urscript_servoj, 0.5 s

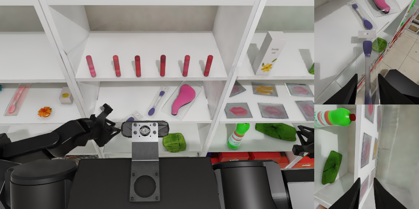R joints -18 109 82 -101 -5 -43 -19, 283 -556 60, 91 19 -38, 37 8 92, 21. L joints 42 -62 -68 142 57 25 -42, 306 124 48, 52 -60 -62, -76 -65 -2, 33. Camera -144 -15 715, 65 -2 -76, -2 -100 1
servoj([-0.3069, 1.9104, 1.4327, -1.7579, -0.0873, -0.7419, -0.3256]) # right
rq_move(202) # right
servoj([0.7308, -1.0740, -1.1821, 2.4791, 1.0020, 0.4345, -0.7416]) # left
rq_move(171) # left

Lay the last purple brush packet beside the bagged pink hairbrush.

rq_move(200) # right
servoj([0.8525, -0.5774, -1.2838, 2.2331, 0.6930, 0.9256, -1.0466]) # left
rq_move(199) # left
